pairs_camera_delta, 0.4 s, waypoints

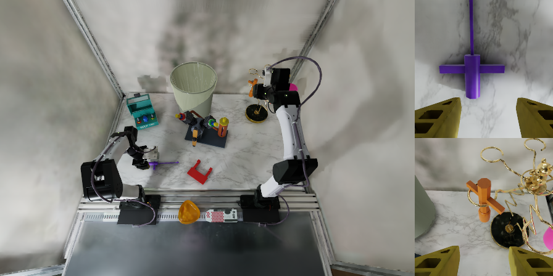R 256 -231 826, -6 -39 92, 100 -4 5, 39. L -319 132 942, 24 52 82, 6 83 -55, 45. Camera 952, 2 -51 -86

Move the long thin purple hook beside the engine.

R: grip=+1 | L: position x=-7 y=+4 z=+37 rotation rx=+3.4 ry=-0.2 rz=+1.3 grip=+1
